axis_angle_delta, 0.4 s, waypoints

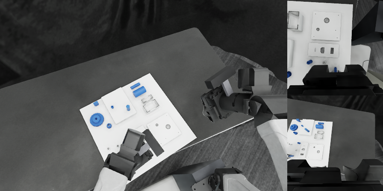R 239 -316 173, 54 11 -83, 18 -98 -1, 59. L 211 8 30, 7 -37 -93, -98 -17 0, 14. Camera 147 0 762, 38 -18 -91, -43 -90 0

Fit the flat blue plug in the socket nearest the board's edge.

right position: 0.0 0.0 -0.1; rotation: -0.14 0.83 -0.54 0.4; gripper: 5.9
left position: 0.1 0.0 0.3; rotation: -0.07 -0.30 -0.95 0.7; gripper: 0.0
